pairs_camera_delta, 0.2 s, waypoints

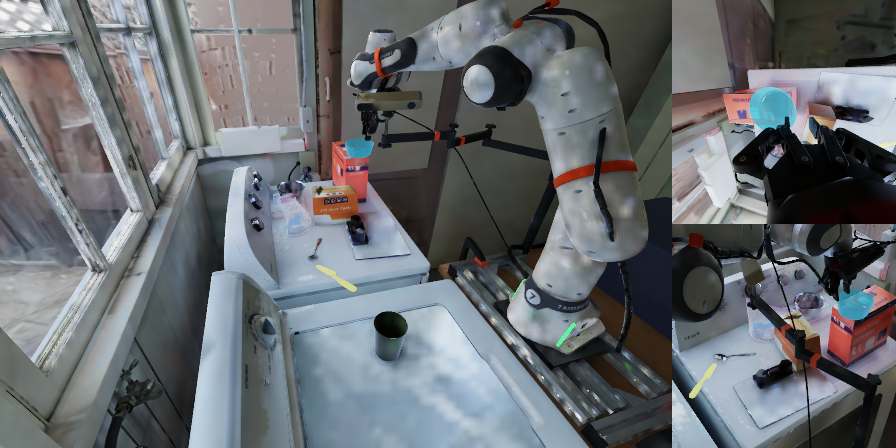R 116 -341 1128, -7 67 74, 20 74 -64, 39. Camera 665, 0 -83 -55

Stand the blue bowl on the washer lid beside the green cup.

position x=-7 y=+6 z=+14 rotation rx=-0.1 ry=+0.6 rz=-1.3
